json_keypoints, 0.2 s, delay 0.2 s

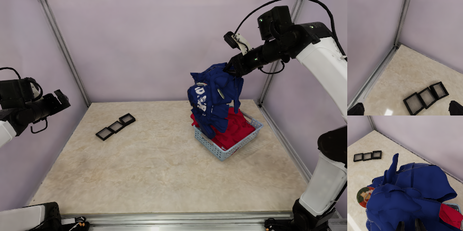R 396 -191 393, 57 55 -61, 68 -73 -2, 11. L 360 469 285, 88 21 -43, 35 -89 29, 91. Camera -166 -3 662, 76 1 -65, 0 -100 -2
{"right": {"points": [327.5, -257.1, 465.8, 385.8, -179.8, 393.3, 406.8, -202.4, 392.6]}, "left": {"points": [255.1, 443.9, 336.7, 380.0, 419.3, 300.7, 340.6, 518.3, 268.5]}}

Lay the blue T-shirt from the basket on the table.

{"right": {"points": [303.4, -213.2, 486.8, 365.0, -128.0, 428.0, 380.0, -141.3, 427.8]}, "left": {"points": [255.1, 443.9, 336.8, 380.0, 419.2, 300.9, 340.6, 518.3, 268.6]}}
